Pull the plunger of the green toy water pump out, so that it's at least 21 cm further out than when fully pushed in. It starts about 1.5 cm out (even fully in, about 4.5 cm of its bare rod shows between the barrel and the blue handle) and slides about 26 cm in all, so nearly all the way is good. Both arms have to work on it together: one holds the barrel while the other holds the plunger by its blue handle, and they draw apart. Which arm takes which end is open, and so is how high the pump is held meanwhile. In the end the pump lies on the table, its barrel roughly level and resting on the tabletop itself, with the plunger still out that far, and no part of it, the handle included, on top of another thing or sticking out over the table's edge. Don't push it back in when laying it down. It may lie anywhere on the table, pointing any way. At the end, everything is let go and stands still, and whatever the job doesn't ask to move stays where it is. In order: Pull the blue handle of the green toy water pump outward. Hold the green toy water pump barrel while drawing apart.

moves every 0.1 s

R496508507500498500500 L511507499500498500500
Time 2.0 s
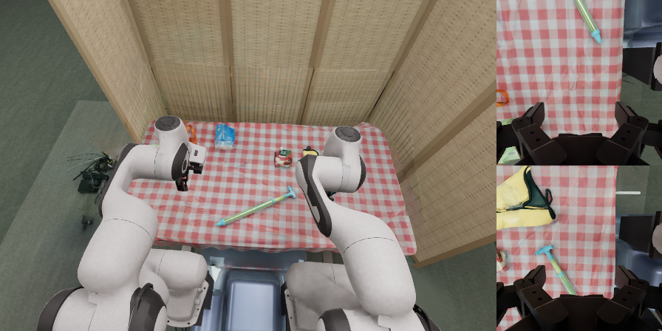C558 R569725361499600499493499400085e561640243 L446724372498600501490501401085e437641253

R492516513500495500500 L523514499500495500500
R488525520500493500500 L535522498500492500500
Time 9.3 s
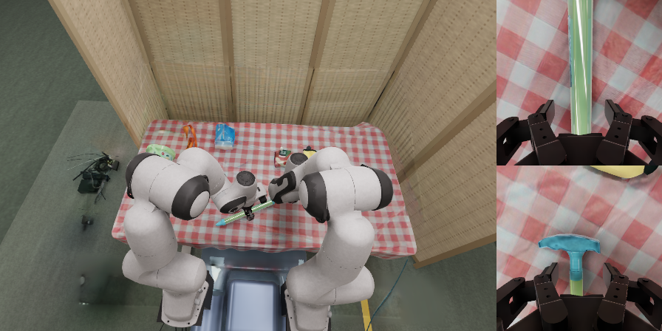C558 R552797388500600500539500408055e561644321 L501796368500600501540501408062e454641324

R498507506 L504510501
R499507505 L504510501
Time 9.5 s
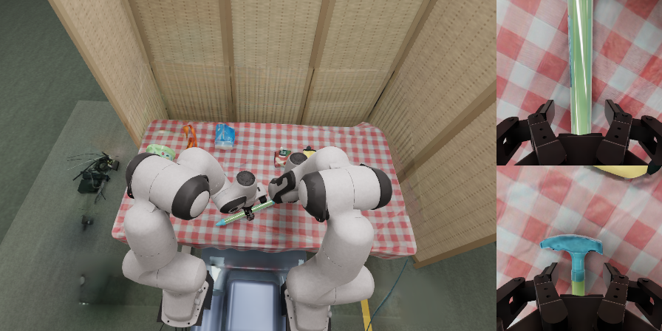C558 R552798389500600500540500408055e561645321 L501797368499600501540501408062e455642324

R499505503 L504510501
R500503502 L504509501
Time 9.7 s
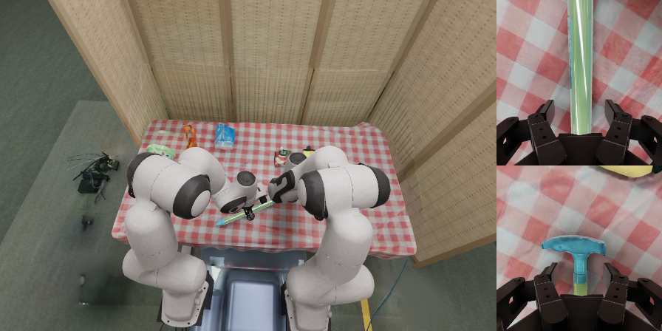C558 R552799389500600500540500408055e561645323 L502798368499600501540501408062e455642325

L503507501
L502504501
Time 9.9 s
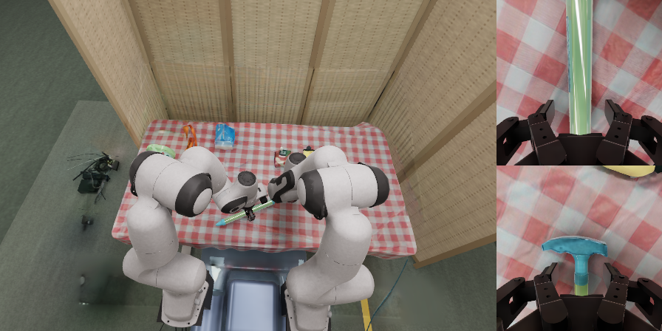C558 R552800389500600500540499408055e561646323 L502799368500600500540500408062e456643327

hold
R500498499
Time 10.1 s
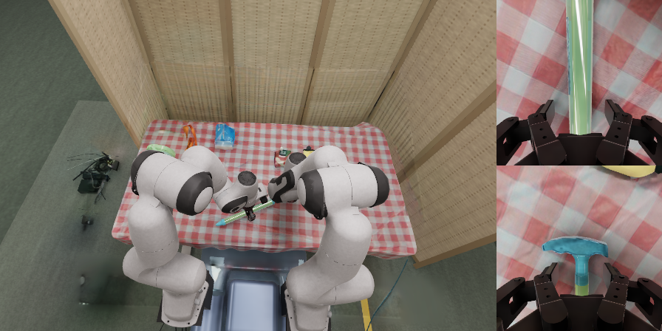C558 R552800390500600500540500408055e561646323 L502800368500600499540500409062e456644327

R500498499 L499497500
R500498499 L499497500
R500498499 L499497499
R500498499 L498497499
R500498499 L498497499
R500498499 L498497499
R500498499 L498497499
R500498499 L498498499
R500498499 L498498499
R500498499 L498498499
R500498499 L498498499
R500498499 L498498499
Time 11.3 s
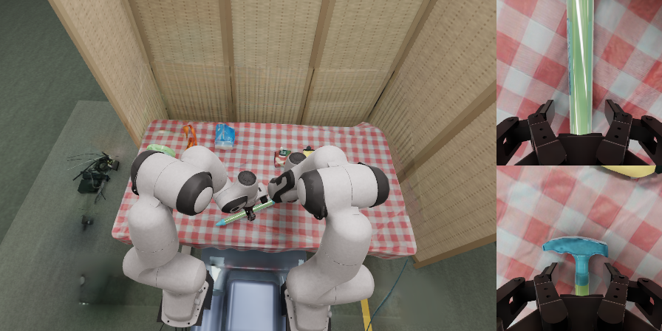C558 R552799390500600500540500408055e561646323 L502799368500600500540500408062e456644327

R500499498 L498498499
R500499498 L499499499
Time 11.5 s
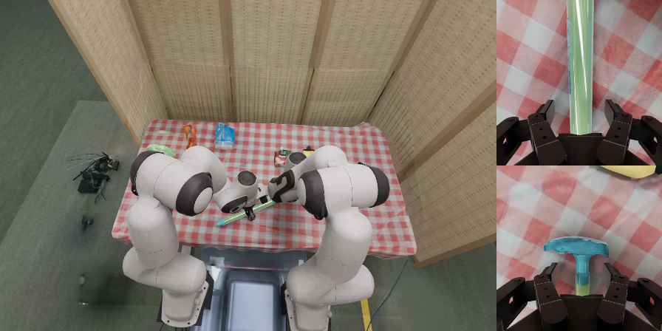C558 R552799390500600500540500408055e561646323 L502799368500600500540500408062e456643327

R500500498
R500500497
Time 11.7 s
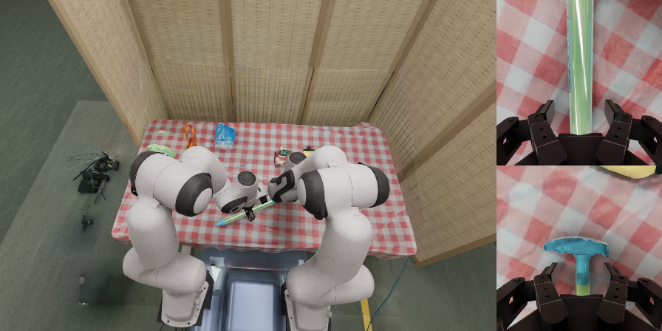C558 R552799390500600500540500408055e561646323 L502799368500600500540500408062e456643327

R500500497
R500500498
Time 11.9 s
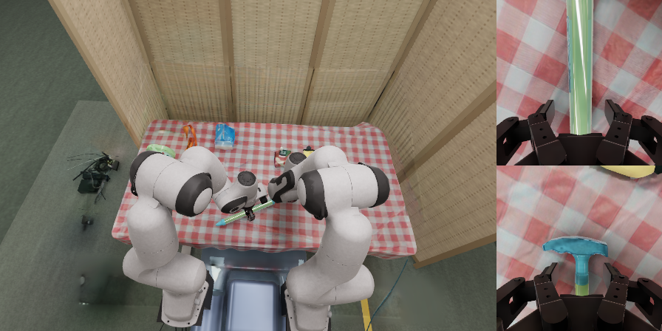C558 R552799389500600500540500408055e561646323 L502799368500600500540500408062e456643327

hold
R500499499500500500460 L501500500500501500460
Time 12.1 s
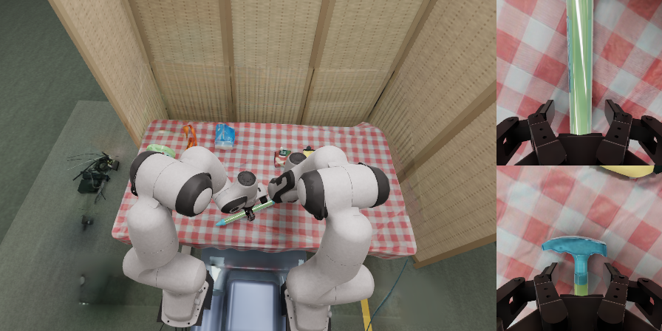C558 R552799389500600500540500408054e561645323 L502799368500600500540500408061e456643327

R500499500500500500460 L501500500500501500460
R500499500500500500460 L501500500500501499460
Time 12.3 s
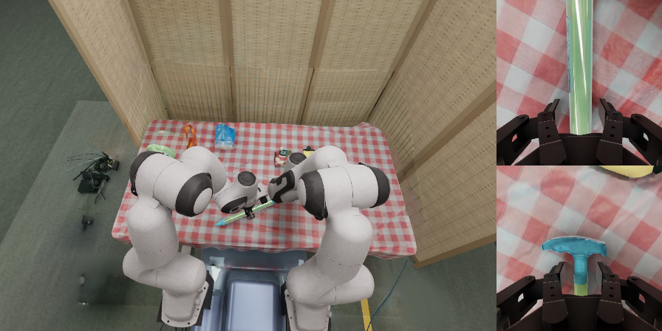C558 R552799389500600500540500408031e561645323 L502799368500600500540500408039e456643327

R500500500500500500461 L500500500500500499460
R500500500500500500477 L500500500500500500468
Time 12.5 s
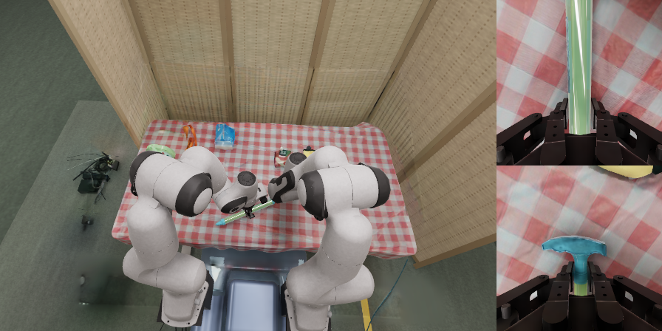C558 R552799389500600500540500408017e561645322 L502799368500600500540500408026e456643327

R500500500500500500484 L500500500500500500474
R502494498500502500484 L495494499500502500474
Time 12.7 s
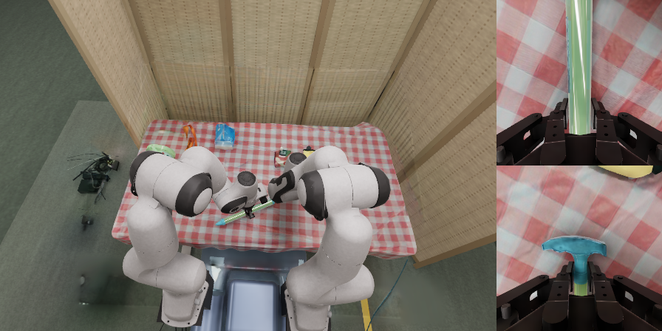C558 R552799389500600500540500408017e561645322 L502799368500600500540500408026e456643326

R505488496500504500484 L490488497500504500474
R513487490500508500490 L476487494500508500490
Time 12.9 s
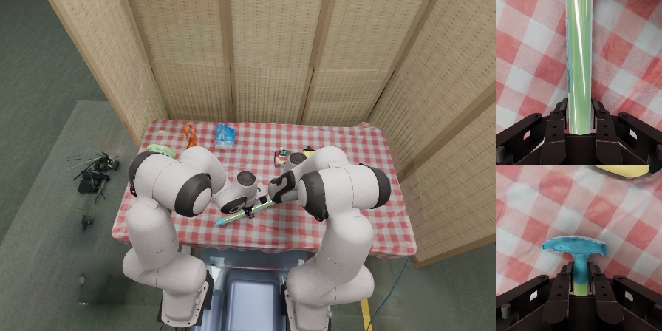C558 R552798388500600500538500407017e561644321 L501798368500600501538500408026e455642326

R520487485500512501490 L463487490500512500490
R527490478500515501490 L452490489499515500490
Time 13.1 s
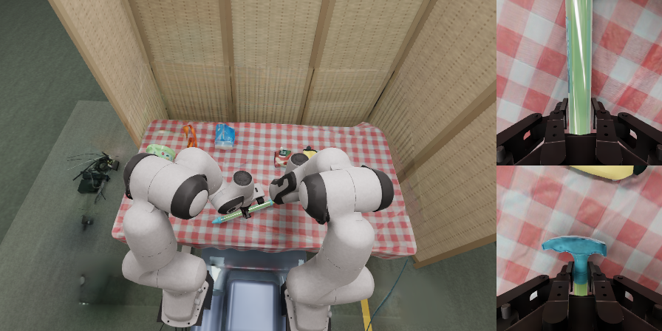C558 R554796386501600500532500405017e561643319 L497797367500600501532500405026e453641323

R532494473500517501490 L446493489499517500490
R527496477500514501490 L455495491499513500490
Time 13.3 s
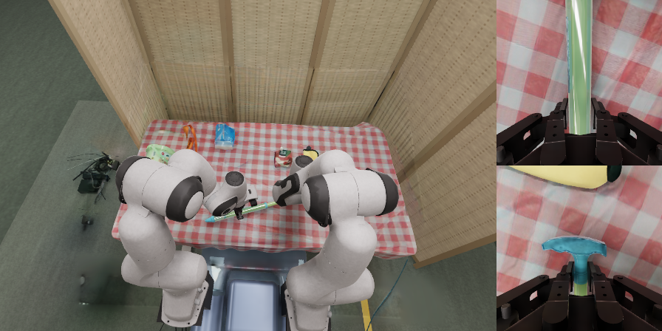C558 R557796384501600500526499404017e562642317 L492796366501600500526500403026e451640321

R526497473500514501490 L455497495500514501490
R526498470501515501490 L455497498500514501490
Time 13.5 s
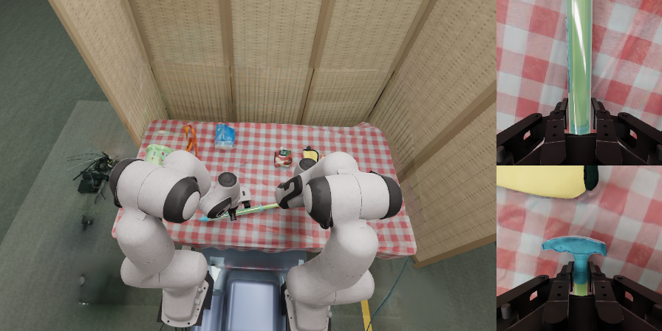C558 R562796379501600499518499402017e563641314 L484796365500600500518500402026e448638319

R522498474501512501490 L463497501500512500490
R522499472501513501490 L462498504500513500490
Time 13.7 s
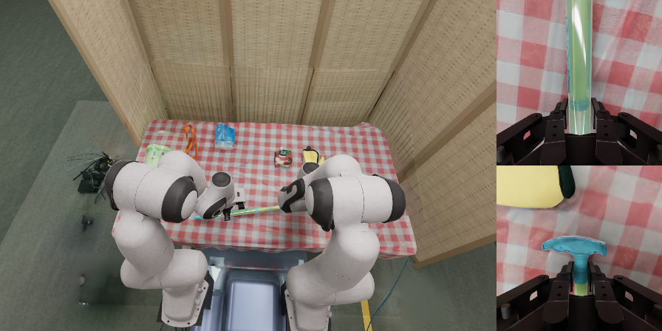C558 R565796374501600499511499401017e564640312 L478796365500600500511500401026e447638319

R521500471501512502490 L464498505500512500490
R518500476501510502490 L471498506501510500490
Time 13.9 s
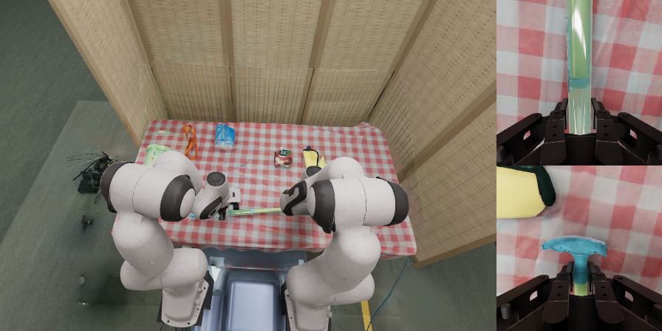C558 R567796370501600499505499400017e565639311 L473796366500600499505499400026e445638318

R517500478501509501490 L474499506501509500490
R515500481502508501490 L478499507501508500490
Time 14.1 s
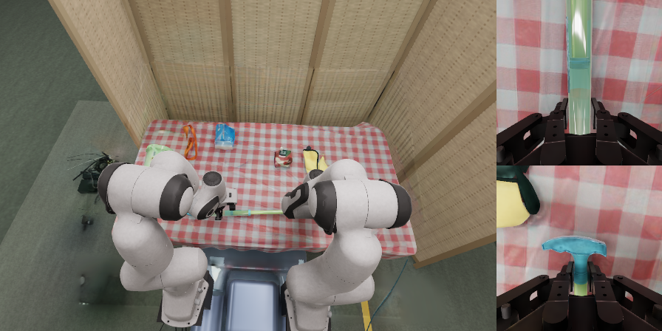C558 R569796367501600498501498400017e565638309 L470797366500600499501499400026e444638318

R513500483502508501490 L479500509501507500490
R510500487502506501490 L482499508501506500490
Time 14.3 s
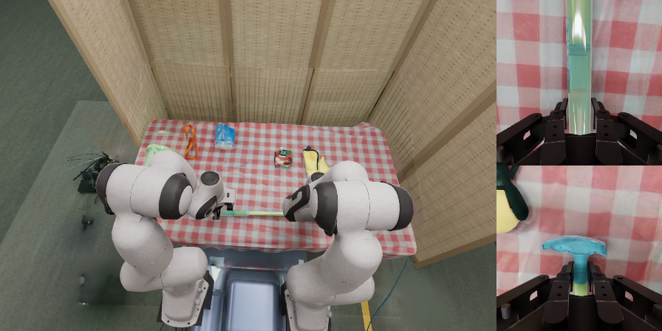C558 R570797364500600499498499400017e565638308 L468797367500600499498499400026e443638318

R510500490501505501490 L484500508501505500490
R509500492501504501490 L486501508501504500490
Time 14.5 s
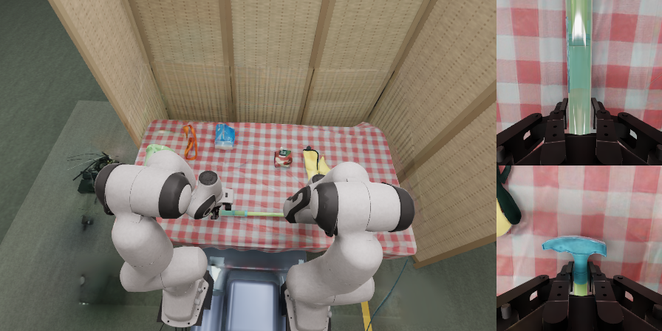C558 R571797362500600499496499400017e566638308 L467797367500600500496500400026e443638318

R509501492501504501490 L486502508501504500490
R509501492501504500490 L487503507500504499490
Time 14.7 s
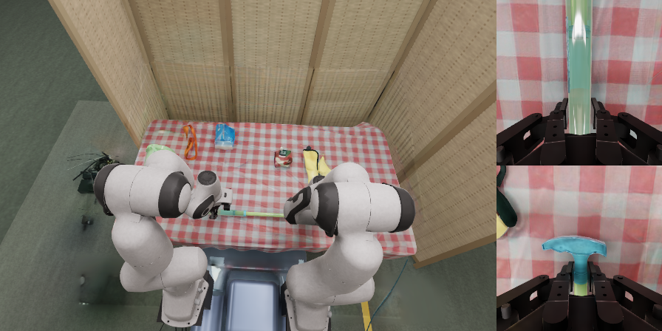C558 R571797361500600499494499400017e566638308 L465797368499600500494500400026e442638319

R509502493501504500490 L489504507500504499490
R508503493501504500490 L490505507500503499490
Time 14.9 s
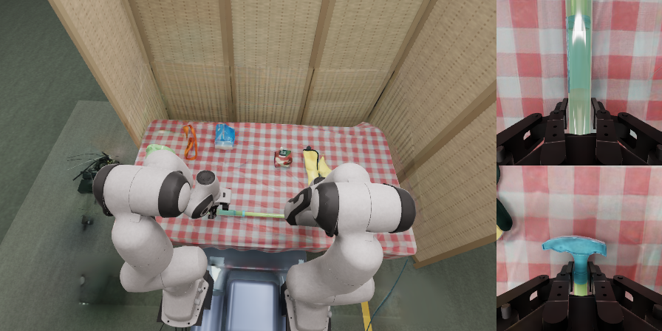C558 R572797360500600499493499400017e566638307 L464797368499600500493500400026e442638319

R506503496 L493506506
R505503498 L495507505
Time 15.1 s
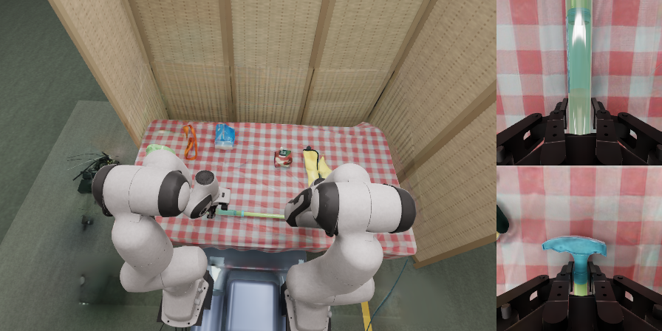C558 R572798359500600499492499400017e566638307 L463797368499600501492501400026e442638319

R505503500 L497507505
R505503500 L499507504
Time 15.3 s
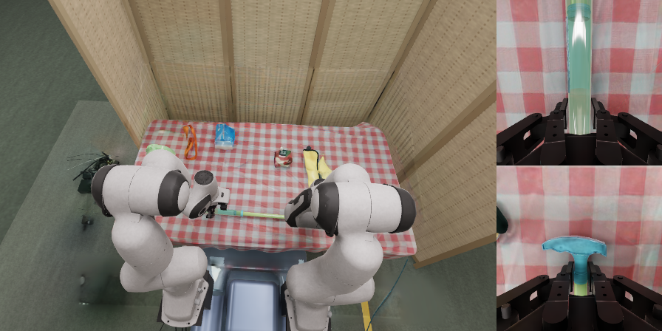C558 R572798359500600500492500400017e566638307 L462797369499600501492501400026e441638319

R505502501 L501507503
R505503501 L501507503
R505502501 L501507503
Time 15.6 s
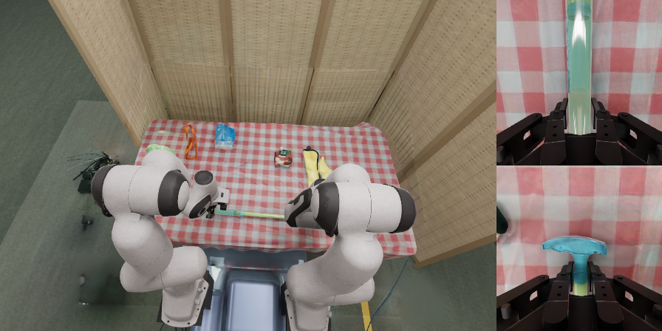C558 R572798359500600500492500400017e566638307 L462797369499600501492501400026e441638319

R505502501 L501507503
R505502501 L502506503
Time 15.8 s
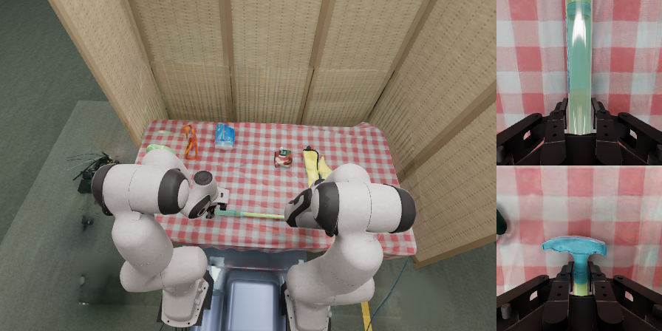C558 R572798359500600500491500400017e566638307 L462798369500600501491501400026e441638320

R504502502 L502504504
R503502502 L501502503
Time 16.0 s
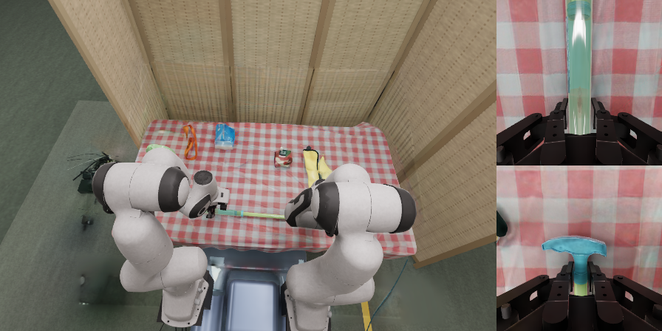C558 R573798359500600500491500400017e566638307 L463798369500600500491500400026e441639322

R502502502
R501502502
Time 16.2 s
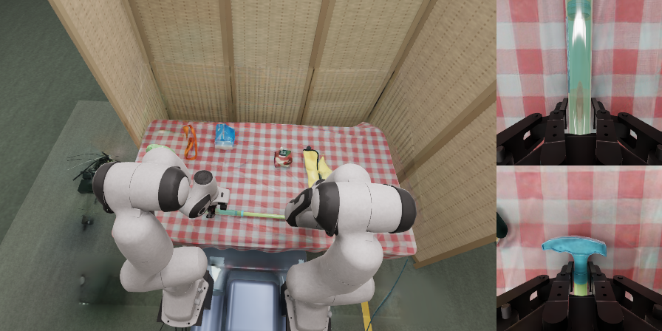C558 R573798359500600500490500400017e566638307 L463799369500600500491500400026e441639322

R500502502
R500502501
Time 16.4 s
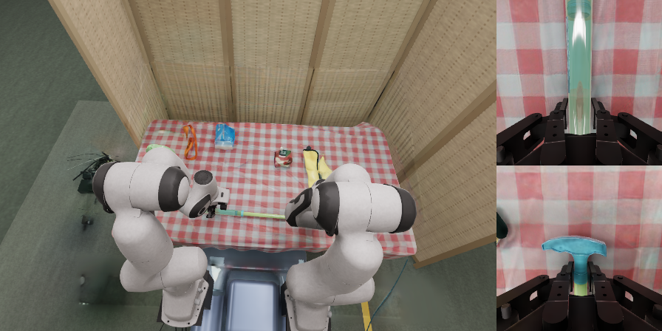C558 R573798359500600500490500400017e566638308 L463799369500600500491500400026e441639322

R500502501
R500502501
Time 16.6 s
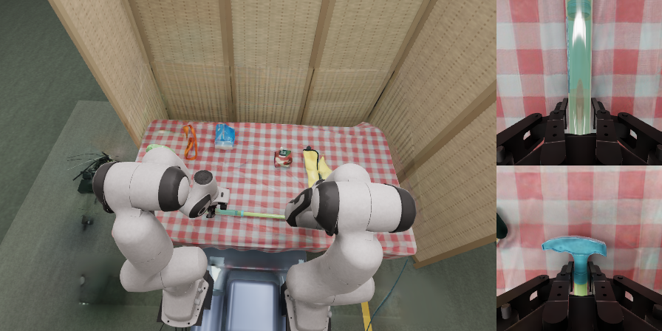C558 R573798359500600500490500400017e566638308 L463799369500600500491500400026e441639322

hold
hold
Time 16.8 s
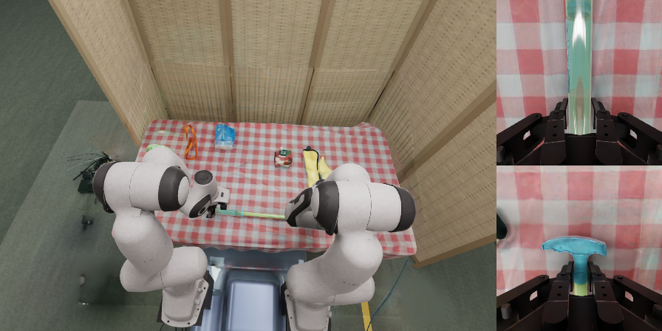C558 R573798359500600500490500400017e566638308 L463799370500600500491500400026e441639322

hold
hold
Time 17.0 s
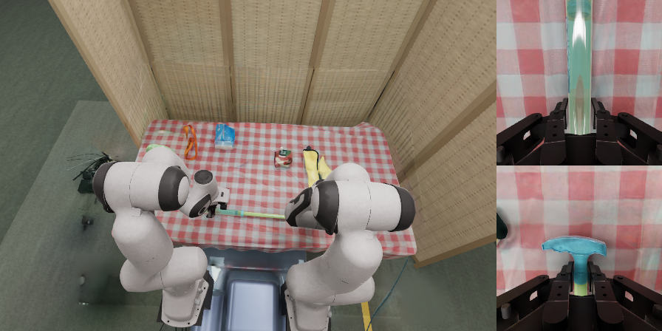C558 R573798359500600500490500400017e566638308 L463799370500600500491500400026e441639322

hold
hold
L499499498
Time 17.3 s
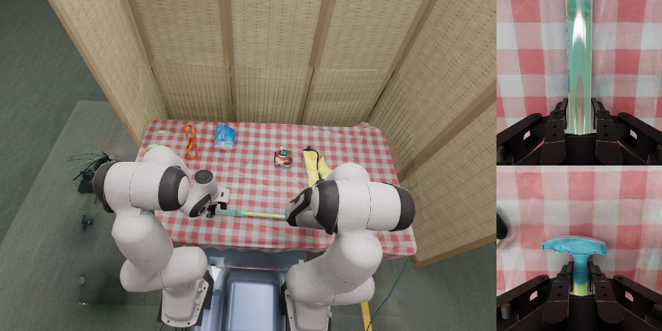C558 R573799359500600500490500400017e566638309 L463799370500600500491500400026e441639322

R497499500500499500526 L500499499500500500526
R495498499500499500526 L500499499500500500526
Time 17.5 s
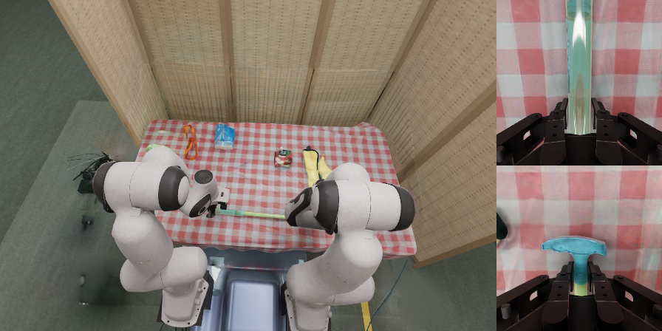C558 R573799359500600500490500400021e566638309 L463799370500600500491500400029e441639322

R495493499500499500526 L500493499500500500526
R495487499500499500517 L501488500500500500520
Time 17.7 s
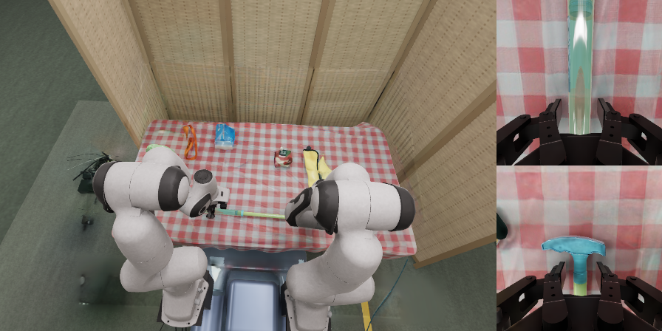C558 R573799359500600500490500400040e566638309 L463799370501600499493499400048e441639322

R495471499500499500505 L501471500501502500508
R495454499 L499455500501503501500
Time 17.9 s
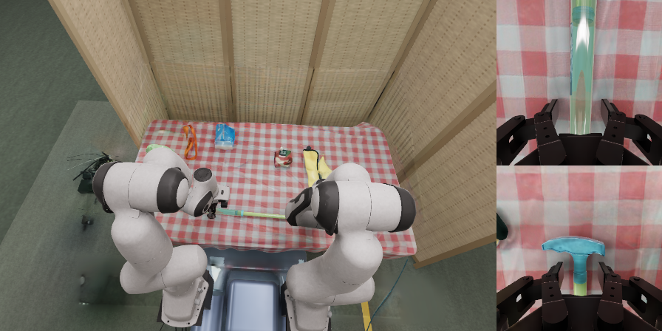C558 R574797359500600499490499400042e566637306 L464797370503600497494498400052e441638320

R495439499 L496441499502504503500e539478405
R494430499 L492433497504504505500e542482390
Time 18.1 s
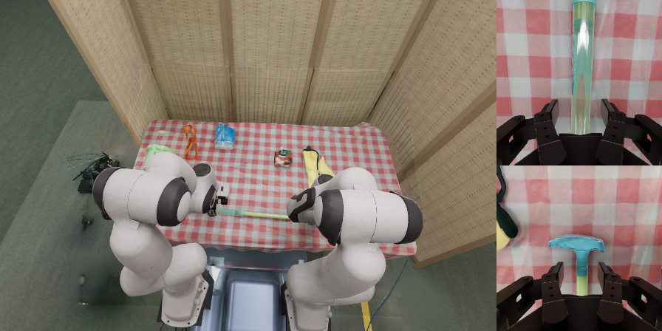C558 R574791360499600498491498400042e566635298 L465791370505600495494496400052e445636311

R494437496502499500526 L491439497505504506516
R495449493502499499526 L491450497506503505516
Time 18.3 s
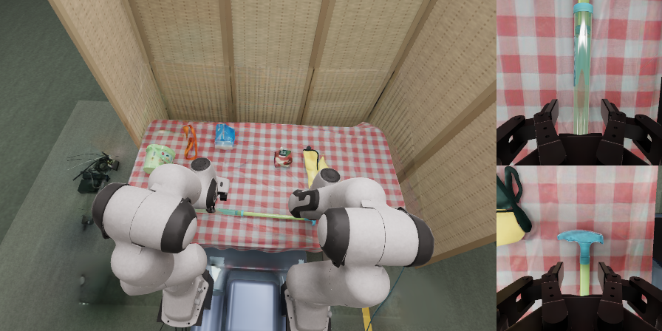C558 R573782362498600499491499400049e566633288 L465782371503600497493497400058e449633298

R496468490501500499525 L492470494505503504516
R497483488500500498512 L492486492503503503500
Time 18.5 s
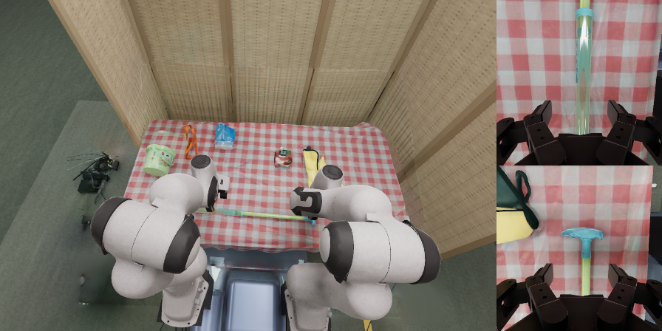C558 R573777362498600500490500400068e566632281 L465777372502600499493499400068e451633291

R498493487 L492495492502502503500
R498496488 L494499493
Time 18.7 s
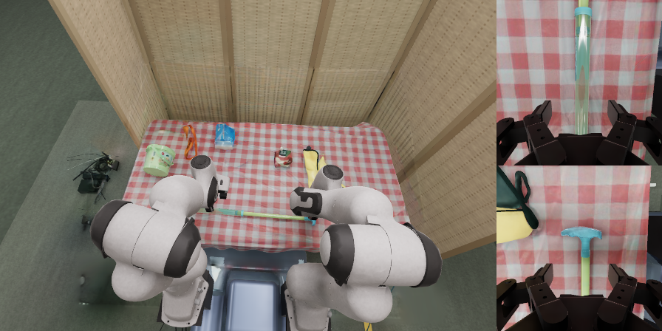C558 R573777362498600500490500400068e566632280 L464777371502600499493499400068e452633290

R498496489 L495498494
R498496490 L495498495
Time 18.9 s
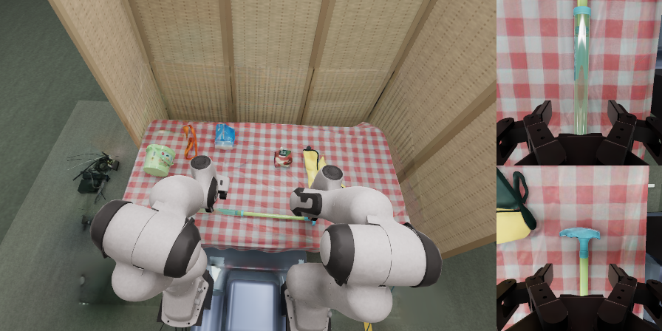C558 R573777361498600500490499401068e566632280 L464777371501600499493499400068e452633290

R498495491 L495497495502502502500
R498494494 L496497497
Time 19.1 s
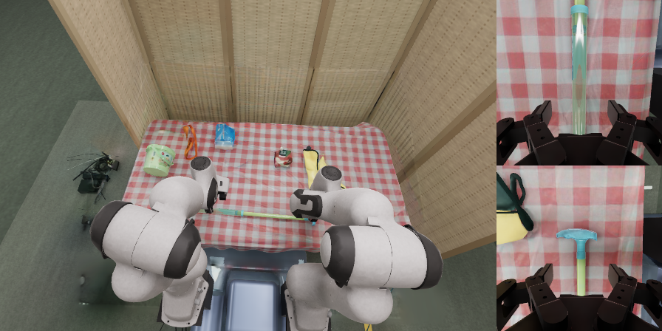C558 R573777360500600499490499401068e566632279 L464777370501600499492499400068e452633289

R497495496 L497496499
R498496498 L498497500
